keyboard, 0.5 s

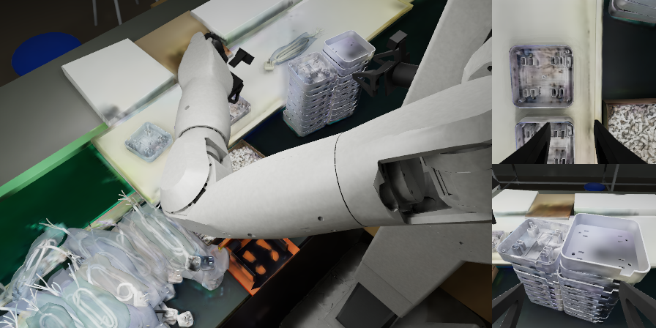R 313 740 828, -66 35 66, 71 0 71, 89. L -46 850 832, 22 95 22, 69 1 -72, 40. Camera 980, 0 82 58, 100 0 0

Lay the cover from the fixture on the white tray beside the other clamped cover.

esc
